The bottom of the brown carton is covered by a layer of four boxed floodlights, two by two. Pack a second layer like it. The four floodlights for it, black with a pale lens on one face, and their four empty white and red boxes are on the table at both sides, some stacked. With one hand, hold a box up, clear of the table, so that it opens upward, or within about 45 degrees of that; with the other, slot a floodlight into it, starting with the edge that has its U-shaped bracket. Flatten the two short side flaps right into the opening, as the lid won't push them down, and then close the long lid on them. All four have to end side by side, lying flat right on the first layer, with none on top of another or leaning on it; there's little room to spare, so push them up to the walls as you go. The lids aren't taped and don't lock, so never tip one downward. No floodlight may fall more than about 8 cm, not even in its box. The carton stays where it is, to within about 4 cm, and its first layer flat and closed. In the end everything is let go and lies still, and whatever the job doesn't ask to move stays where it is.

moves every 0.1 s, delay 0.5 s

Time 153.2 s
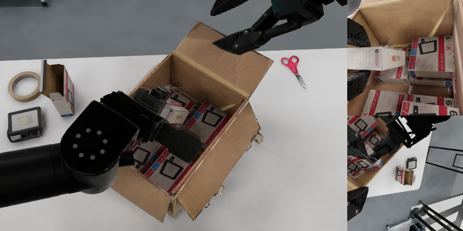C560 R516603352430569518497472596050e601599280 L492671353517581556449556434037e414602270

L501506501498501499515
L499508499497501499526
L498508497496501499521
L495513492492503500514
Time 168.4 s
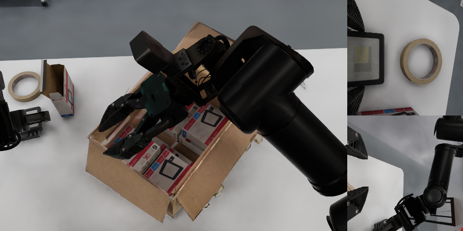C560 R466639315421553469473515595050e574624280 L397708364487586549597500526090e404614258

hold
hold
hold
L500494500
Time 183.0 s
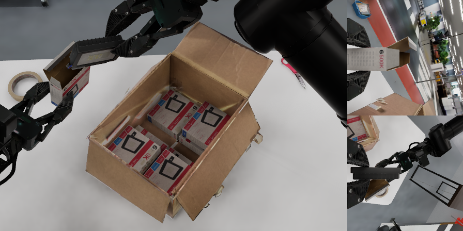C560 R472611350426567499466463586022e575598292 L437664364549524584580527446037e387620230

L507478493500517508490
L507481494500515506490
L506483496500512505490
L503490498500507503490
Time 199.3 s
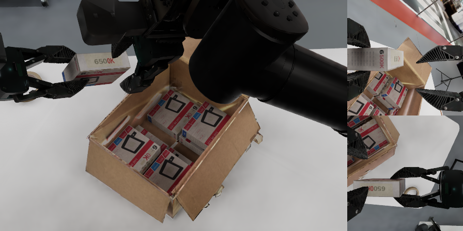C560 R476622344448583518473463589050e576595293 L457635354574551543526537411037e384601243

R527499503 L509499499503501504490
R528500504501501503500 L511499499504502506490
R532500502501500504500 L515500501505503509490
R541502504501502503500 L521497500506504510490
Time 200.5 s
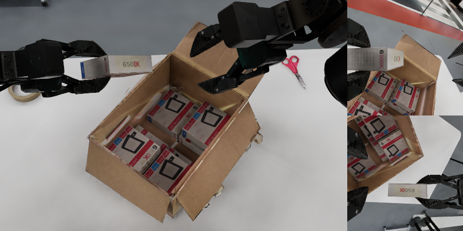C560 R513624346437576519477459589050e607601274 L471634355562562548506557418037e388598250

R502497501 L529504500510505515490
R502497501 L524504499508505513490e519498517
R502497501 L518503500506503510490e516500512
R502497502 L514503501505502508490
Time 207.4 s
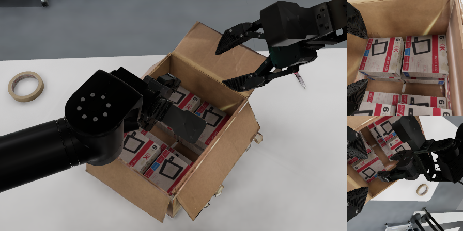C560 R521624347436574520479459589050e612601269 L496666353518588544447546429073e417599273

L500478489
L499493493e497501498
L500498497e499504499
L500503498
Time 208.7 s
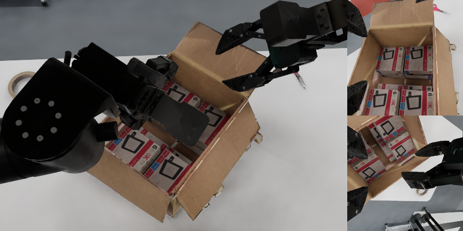C560 R521624347436574520479459589050e612601269 L494639340519588544447547430077e409589271

hold
hold
hold
hold
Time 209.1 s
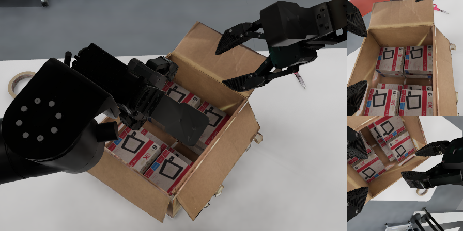C560 R521624347436574520479459589050e612601269 L494640340519588544447547429077e409589271

hold
hold
hold
hold
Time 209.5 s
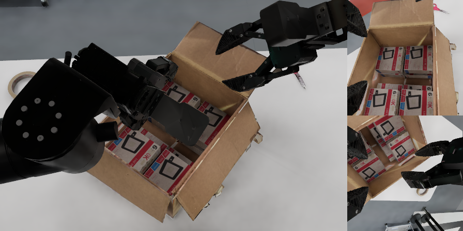C560 R521624347436574520479459589050e612601269 L494640340519588544447547429077e409589271

hold
hold
hold
hold
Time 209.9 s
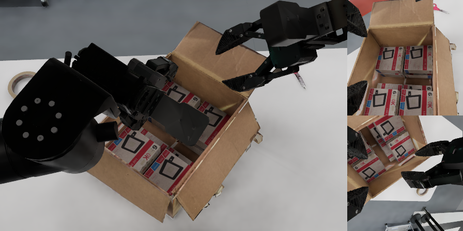C560 R521624347436574520479459589050e612601269 L494640340519588544447547429077e409589271

done
